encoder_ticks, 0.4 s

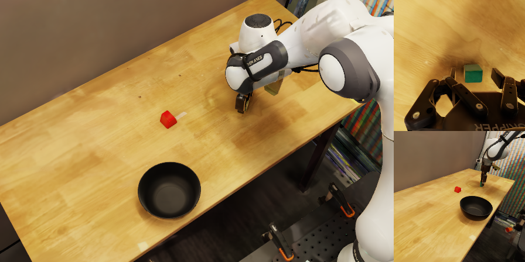R joints -6 32 2 -116 -1 148 -40, 594 -41 26, -1 1 -100, -59 81 1, 68. Camera -84 556 1181, 48 -29 -83, -52 -86 0
1981,2413,2068,725,2037,3735,1597,68

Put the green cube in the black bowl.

1983,2417,2066,730,2033,3735,1597,68
